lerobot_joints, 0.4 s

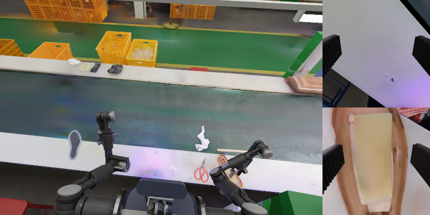R joints -56 93 144 -106 -51 135 78, 339 -521 92, -30 16 -94, -36 89 27, 71. L joints -130 -104 90 -104 23 145 -32, 458 424 179, -3 4 -100, 67 -74 -5, 75. Camera -84 0 1301, 64 4 -77, 9 -100 2
{"right_j1.pos": -56.4, "right_j2.pos": 93.1, "right_j3.pos": 144.3, "right_j4.pos": -106.5, "right_j5.pos": -50.8, "right_j6.pos": 135.1, "right_j7.pos": 78.0, "right_grip.pos": 95, "left_j1.pos": -130.0, "left_j2.pos": -104.3, "left_j3.pos": 89.7, "left_j4.pos": -104.1, "left_j5.pos": 22.6, "left_j6.pos": 145.2, "left_j7.pos": -32.4, "left_grip.pos": 100}

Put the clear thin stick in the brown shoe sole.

{"right_j1.pos": -55.8, "right_j2.pos": 92.6, "right_j3.pos": 143.7, "right_j4.pos": -107.2, "right_j5.pos": -51.9, "right_j6.pos": 136.5, "right_j7.pos": 76.9, "right_grip.pos": 100, "left_j1.pos": -129.7, "left_j2.pos": -104.4, "left_j3.pos": 89.8, "left_j4.pos": -104.6, "left_j5.pos": 22.7, "left_j6.pos": 145.3, "left_j7.pos": -32.3, "left_grip.pos": 100}
